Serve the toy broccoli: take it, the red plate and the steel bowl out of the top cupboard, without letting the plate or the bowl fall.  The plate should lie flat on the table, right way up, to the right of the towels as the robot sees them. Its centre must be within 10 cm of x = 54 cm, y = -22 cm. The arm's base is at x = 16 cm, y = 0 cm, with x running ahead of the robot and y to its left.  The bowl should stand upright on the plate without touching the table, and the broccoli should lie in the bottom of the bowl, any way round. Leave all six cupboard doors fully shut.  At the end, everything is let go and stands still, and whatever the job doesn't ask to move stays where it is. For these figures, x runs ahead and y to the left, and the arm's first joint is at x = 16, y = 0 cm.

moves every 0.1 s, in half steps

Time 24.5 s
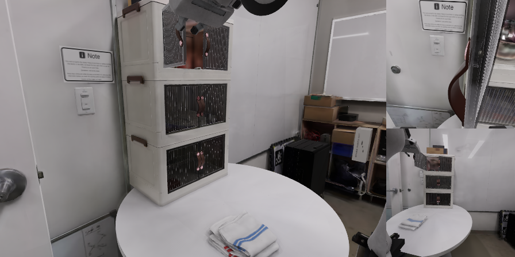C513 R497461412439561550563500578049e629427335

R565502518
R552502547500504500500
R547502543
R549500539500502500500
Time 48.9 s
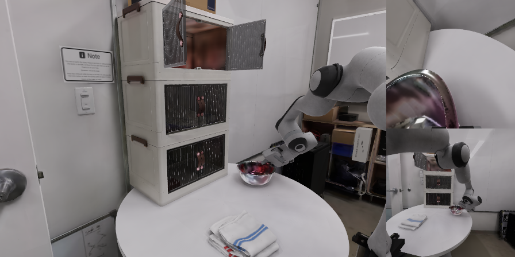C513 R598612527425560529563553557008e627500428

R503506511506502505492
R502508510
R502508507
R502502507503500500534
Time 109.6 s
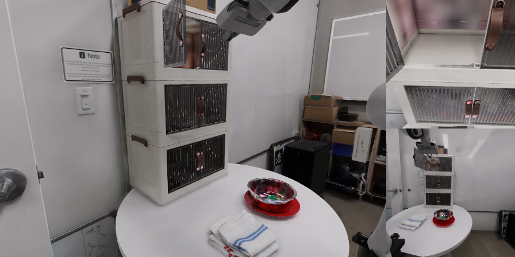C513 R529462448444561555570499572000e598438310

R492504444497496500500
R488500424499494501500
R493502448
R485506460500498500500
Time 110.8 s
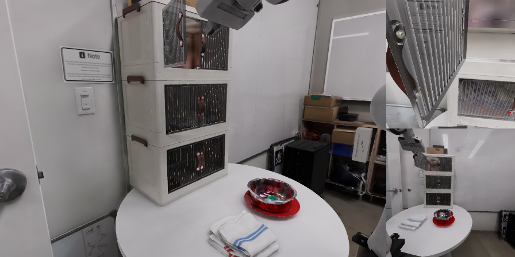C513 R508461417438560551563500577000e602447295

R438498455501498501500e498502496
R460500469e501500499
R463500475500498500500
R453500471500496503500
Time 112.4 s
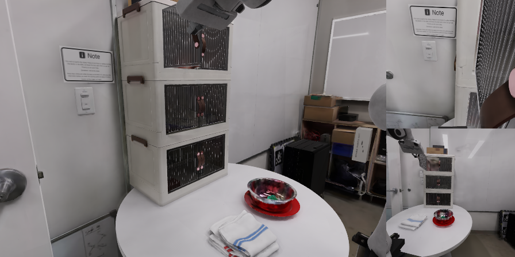C513 R500461422438559552564500577000e598442303

R549502542499504501500
R549502547
R542502552500502500500
R537500558500502500500
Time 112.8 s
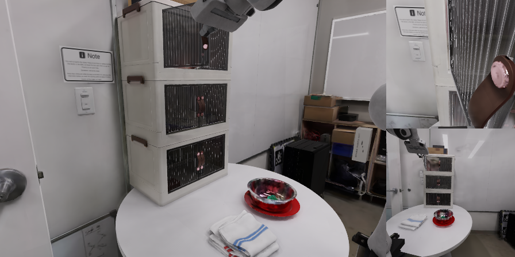C513 R511461433439558554566500575000e600439308

R534502561
R527500562500502500500e502472551
R520500564500504500500
R517502567
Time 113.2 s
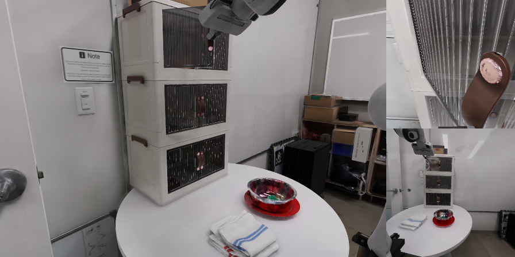C513 R515461445440558555568500573000e599435316

R510500569500502500500
R503500571500502500500
R499500569500504500500
R495502571
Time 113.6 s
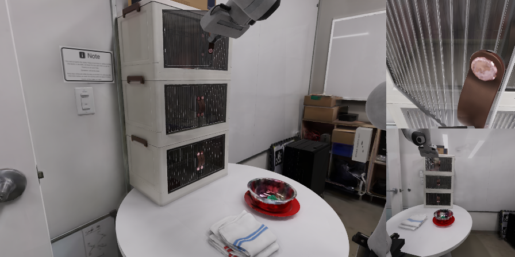C513 R517461459442558556569500572000e598431328

R488500570500504500500
R486500569
R483500566500504500500
R480500558
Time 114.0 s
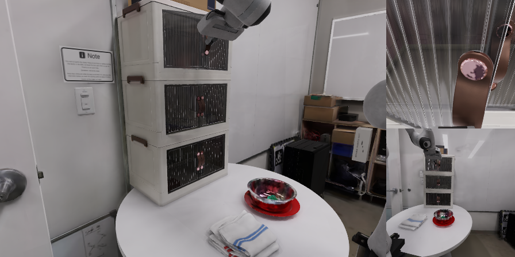C513 R515461472443558558571500570000e598429342

R477502549500502500500
R486502533
R487500526500502500500
R485500522
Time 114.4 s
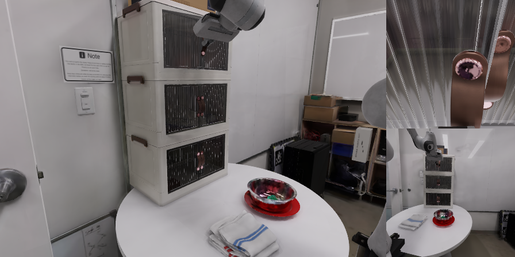C513 R512461479444558558572500569000e599428352

R487500523e524498548
R494502519
R495502514500502500500
R494500513
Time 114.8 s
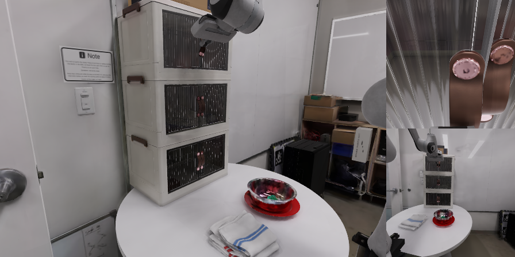C513 R510461482444558559573500569000e604428360

R491500513
R492500515
R494500513
R495500506
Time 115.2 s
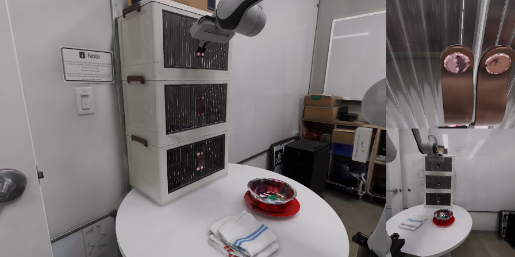C513 R509461485444558559573500569000e610429368

R494498497
hold
hold
hold
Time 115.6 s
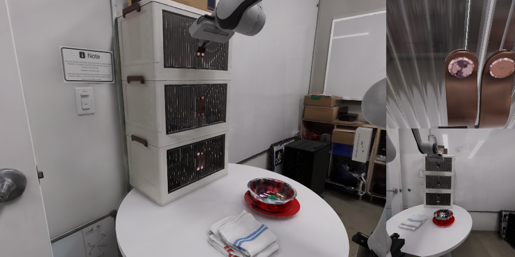C513 R509461485444558559573500569000e609429367

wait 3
R508500491500500500514
R515502487499500499505
R513504485500502497505
R508494480
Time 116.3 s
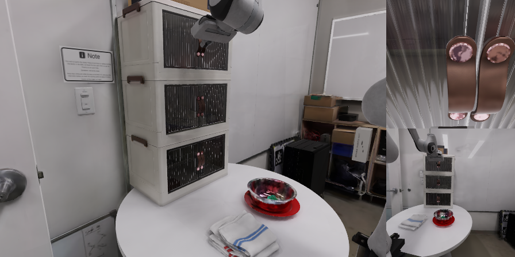C513 R510461482445559559573499568000e601428358

R520496483500500503506
R530502484499500501506
R523500478500498500506
R519498476500498500507
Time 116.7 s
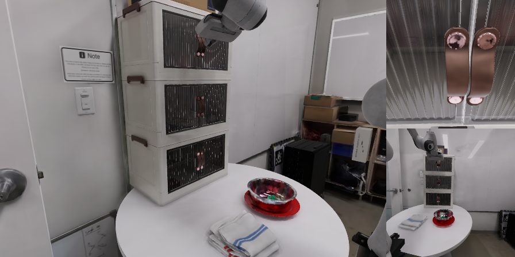C513 R515461478445559559573500568000e599428349

R523500480500500500507
R540500471500500500536
R550498456500500500535
R556496451500500500522
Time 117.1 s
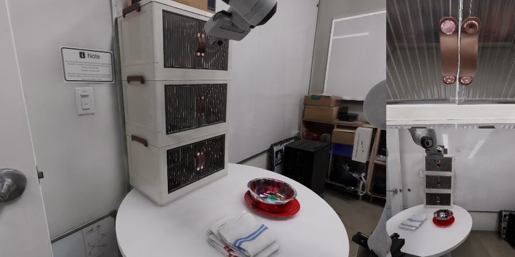C513 R524461472445559559573500568036e598429339

R541500464
R534502474499498501532
R530500479499498501532
R530500476500500500522
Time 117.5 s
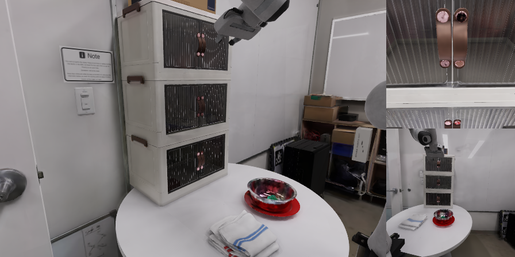C513 R531461467445559559573500568069e599430330

R521498476
R516500482e515500481
R516500488e517498491
R514502491
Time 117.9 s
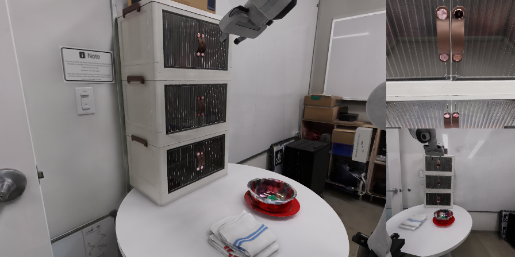C513 R534461464445559559573500568070e601431325

R511502491
R512500489
R511498488
R508500491
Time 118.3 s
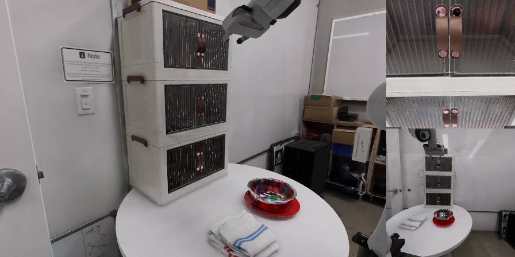C513 R537460462445559560573500568070e601431323

R503500494
hold
hold
hold
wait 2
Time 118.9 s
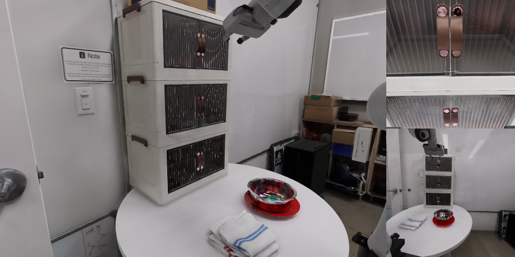C513 R537460462445559559573500568070e601432322

hold
hold
hold
hold
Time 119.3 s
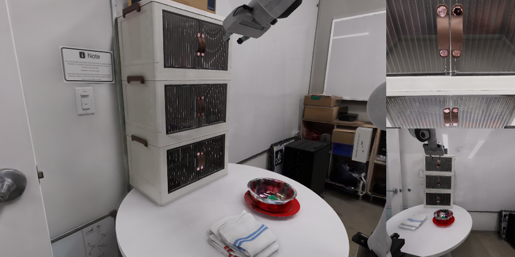C513 R537460461445559559573500568070e602432322

hold
hold
hold
hold
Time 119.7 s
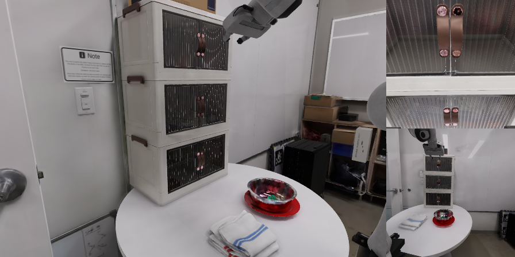C513 R537460461445559559573500568070e602432322

done
